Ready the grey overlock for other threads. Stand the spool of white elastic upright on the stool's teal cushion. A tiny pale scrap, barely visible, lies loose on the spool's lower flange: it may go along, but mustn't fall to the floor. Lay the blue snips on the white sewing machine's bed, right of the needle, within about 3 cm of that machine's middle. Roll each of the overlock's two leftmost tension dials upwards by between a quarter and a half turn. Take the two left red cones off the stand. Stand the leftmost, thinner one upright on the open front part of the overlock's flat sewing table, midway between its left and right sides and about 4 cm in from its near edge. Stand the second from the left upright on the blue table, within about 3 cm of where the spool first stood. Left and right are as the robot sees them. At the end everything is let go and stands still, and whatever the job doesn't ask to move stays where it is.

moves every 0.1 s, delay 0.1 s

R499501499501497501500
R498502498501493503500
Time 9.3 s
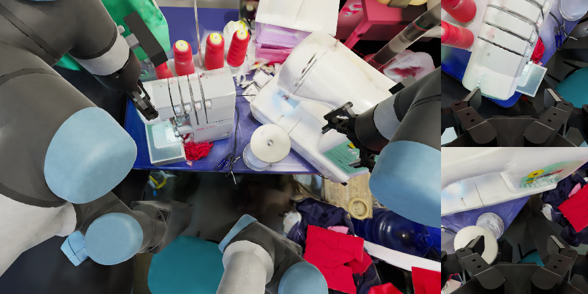C575 R574617282499600500556500417085 L463612308503600501556500417085

R495504495502485507500
R493507492504477510500
R490510489505470513500
R489511488507466515500
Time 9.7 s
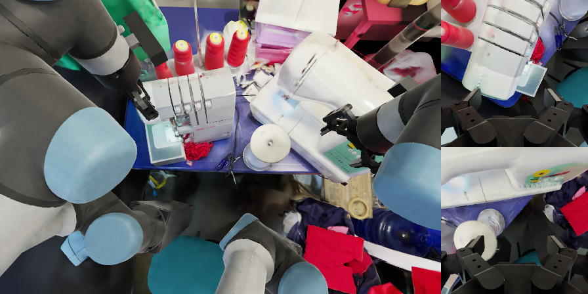C575 R574617281495600501565504424085 L463612308503600501556500417085

R488512487509464516500
R487513487511463516500
R487514488513464516500
R487514489514464516500
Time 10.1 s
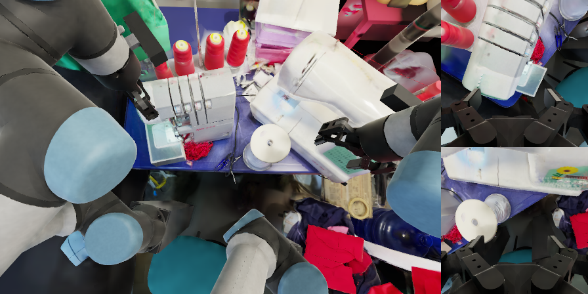C575 R571620278480598505584520450085 L463612308503600501556500417085

R487514490516465515500
R487515491518466515500
R487515492520467515500
R487516493521468514500
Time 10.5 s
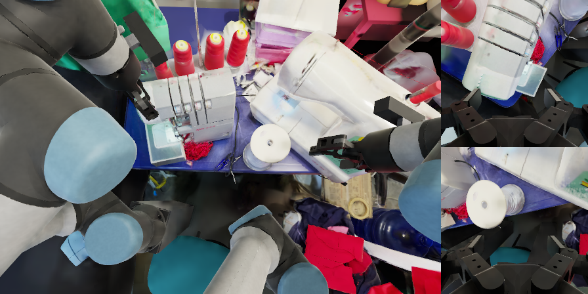C575 R569623276467594509591534476085 L463612308503600501556500417085

R487517494523469514500
R488518495524470513500
R488519496526471513500
R488519497528472513500
